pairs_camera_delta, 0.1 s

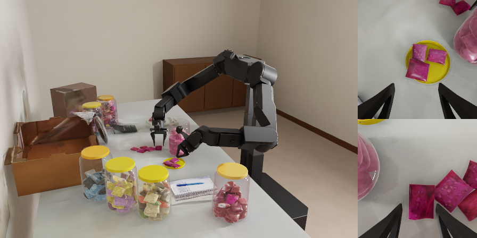R -115 147 1882, 1 99 -13, -100 1 2, 49. L 14 172 1621, -54 62 56, 51 -29 81, 63. Camera 809, 0 -94 -34

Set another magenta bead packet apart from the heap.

R: position x=-2 y=+7 z=-1 rotation rx=-0.1 ry=+0.1 rz=+0.2 grip=+2 | L: position x=+0 y=+0 z=+0 grip=+1
